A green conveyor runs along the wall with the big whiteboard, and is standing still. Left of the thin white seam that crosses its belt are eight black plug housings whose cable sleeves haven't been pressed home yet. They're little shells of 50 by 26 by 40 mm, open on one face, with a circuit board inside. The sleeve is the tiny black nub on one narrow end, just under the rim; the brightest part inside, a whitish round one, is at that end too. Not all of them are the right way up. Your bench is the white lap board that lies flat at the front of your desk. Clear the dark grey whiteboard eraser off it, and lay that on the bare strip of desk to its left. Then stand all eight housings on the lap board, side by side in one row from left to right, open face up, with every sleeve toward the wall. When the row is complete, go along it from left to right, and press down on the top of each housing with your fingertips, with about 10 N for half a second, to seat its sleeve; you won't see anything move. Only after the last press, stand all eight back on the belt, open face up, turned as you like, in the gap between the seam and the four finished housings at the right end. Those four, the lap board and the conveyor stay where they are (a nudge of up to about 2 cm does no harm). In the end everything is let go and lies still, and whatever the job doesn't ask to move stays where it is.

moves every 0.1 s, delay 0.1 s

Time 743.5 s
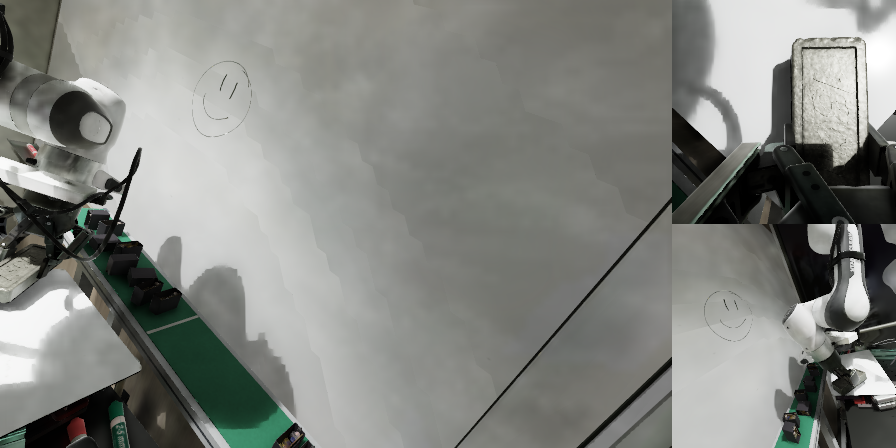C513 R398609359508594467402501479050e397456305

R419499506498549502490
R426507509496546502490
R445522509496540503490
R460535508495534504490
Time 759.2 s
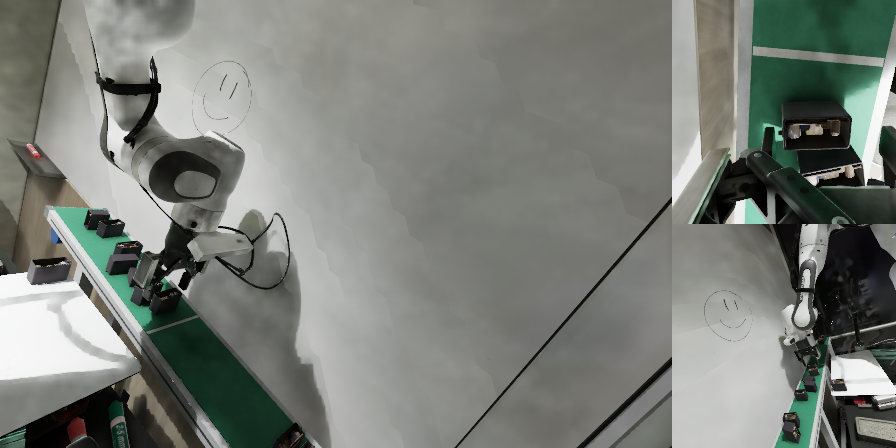C513 R453607380500600497458497409077e414459309

R505498502503502500500
R503499500
hold
hold
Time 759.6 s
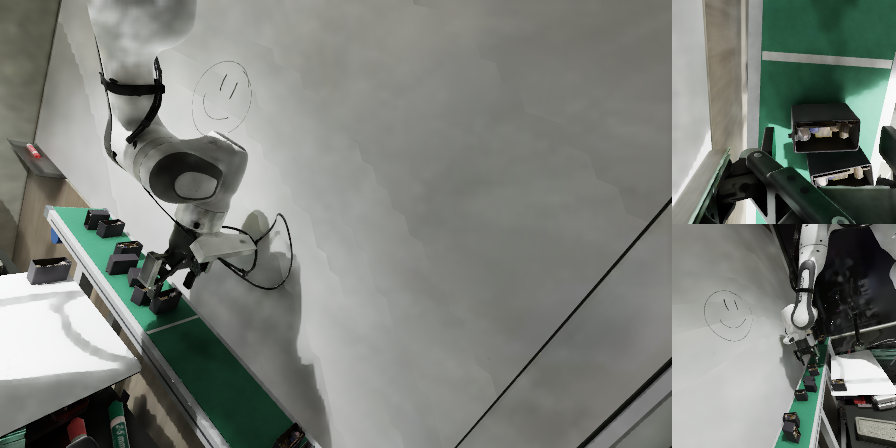C513 R454607381500600499456499410077e414459309

R499500498
R499500498
R499500498
R499500498
R499499498
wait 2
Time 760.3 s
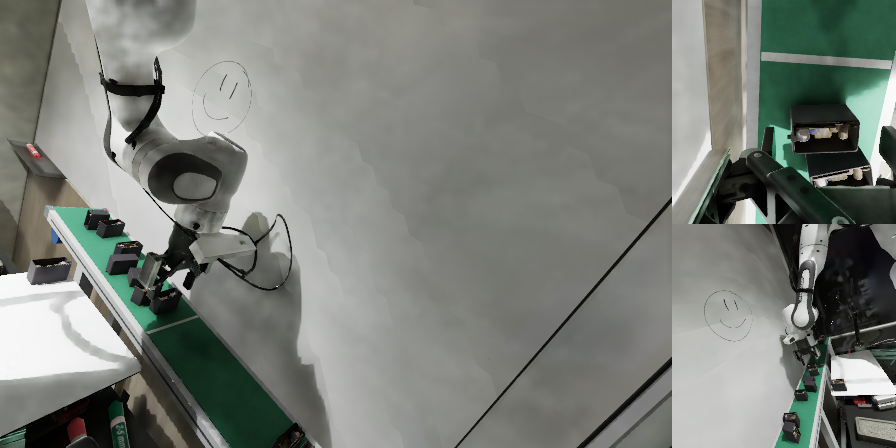C513 R454607380500600499456500410077e414459309

hold
hold
hold
hold
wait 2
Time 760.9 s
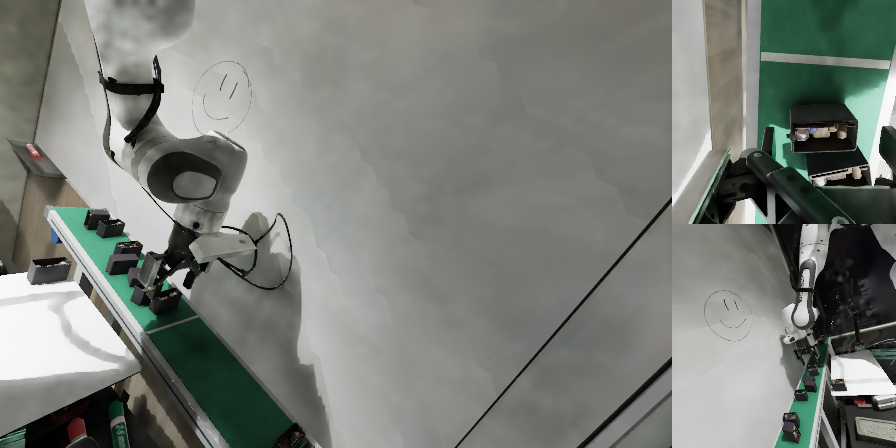C513 R454607380500600500456500410077e414459309

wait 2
R499508501500498500500
R498515502500496500500
R498520503500496500500
R499523503
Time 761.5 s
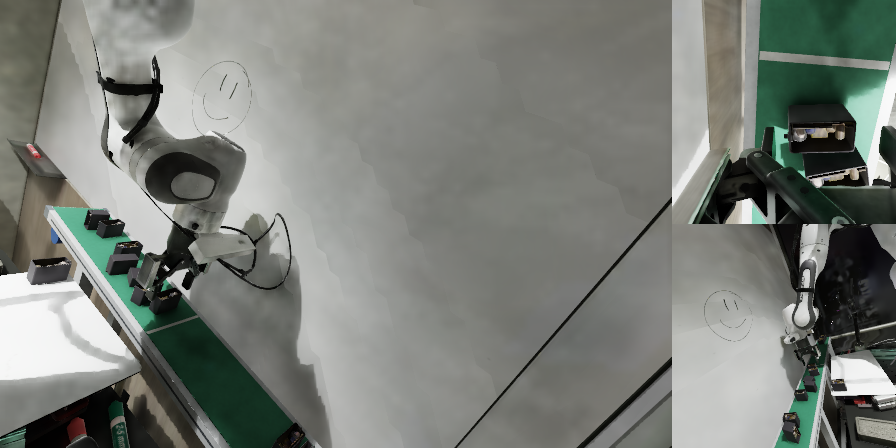C513 R454608380500600500458500409077e414459309

R500520504500499500489
R500515504500499500489
R501510505500499500492
R501506505
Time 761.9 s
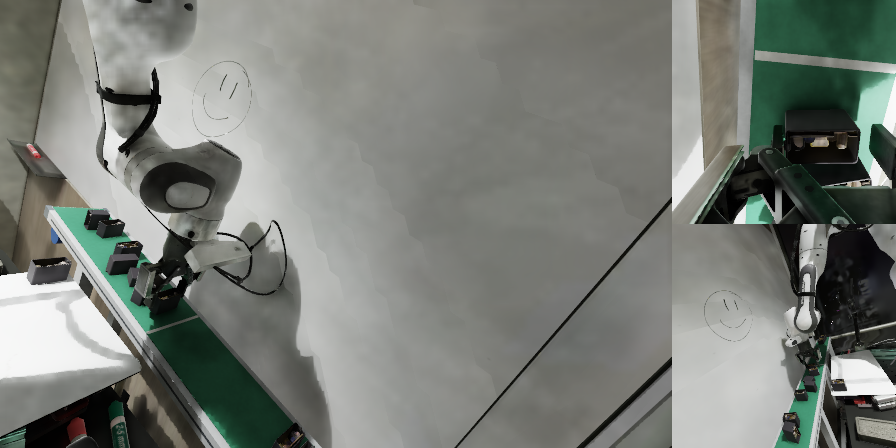C513 R453612379500600500459500409066e416461311

R501505505
R501505505
R501505505
R501504505
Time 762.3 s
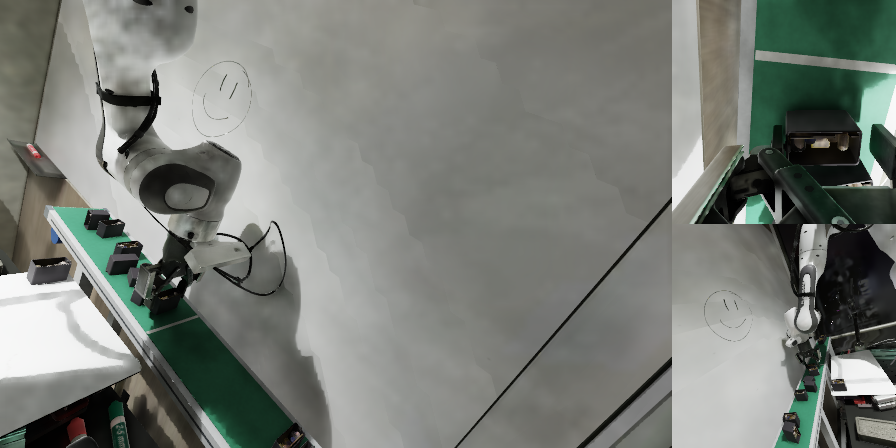C513 R453612380500600500459500409066e416461312

R501503504
R501502503
R501500502500500500460
R501499500500500500460
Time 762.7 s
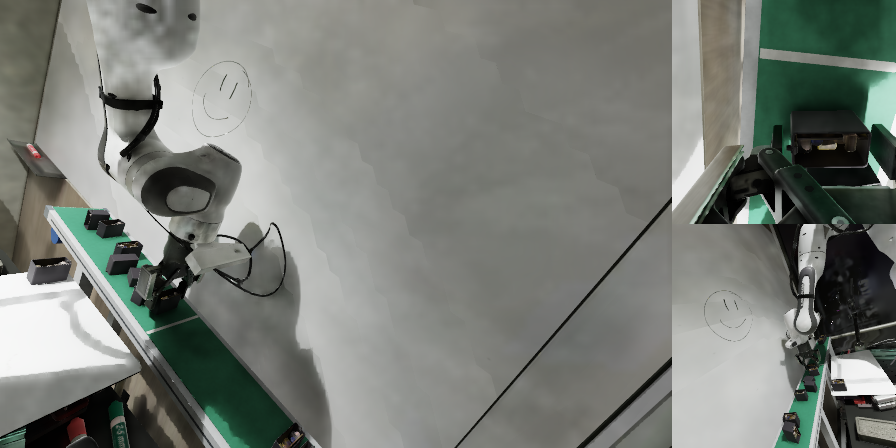C513 R453613381500600500460500409064e417462313

R501498499500500500460
R501498499500500499460
R502487498500500499460
R502475496500500500460
